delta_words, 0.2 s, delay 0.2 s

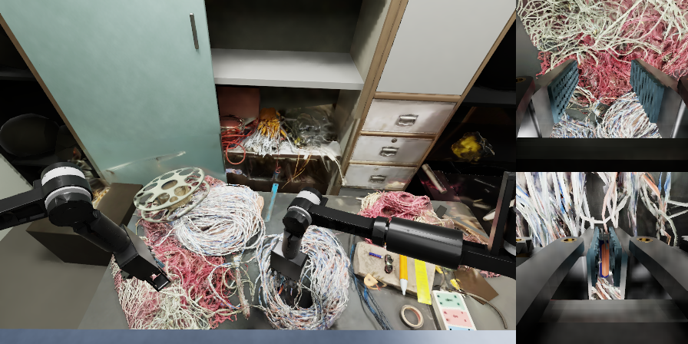R 85 815 309, 0 100 0, 85 0 -52, 9. L -250 658 273, 13 99 12, -64 -1 77, 49. Base. Camera 836, 0 70 71, 100 0 0

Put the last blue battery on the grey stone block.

R up 20 close 9 L open 2 B500500500
